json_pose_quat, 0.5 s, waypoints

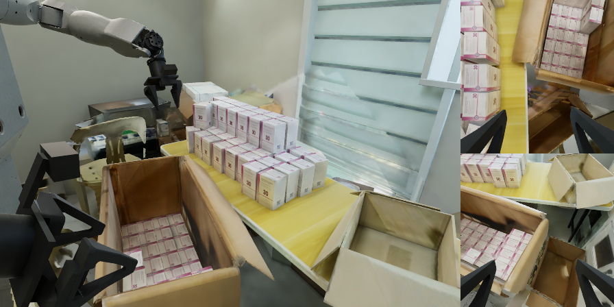R 350 -405 220, 76 37 -53, 44 -90 -1, 89. L 489 245 223, 12 -46 -88, -96 -28 2, 69. Camera 407 -699 457, 28 87 -40, 95 -30 0
{"right": {"position": [0.350, -0.405, 0.220], "rotation": [0.112, -0.853, -0.195, -0.471], "gripper": 0.089}, "left": {"position": [0.489, 0.245, 0.223], "rotation": [0.155, 0.777, -0.580, 0.191], "gripper": 0.069}}

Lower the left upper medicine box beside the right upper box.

{"left": {"position": [0.598, 0.409, 0.238], "rotation": [0.093, 0.895, -0.366, 0.237]}}
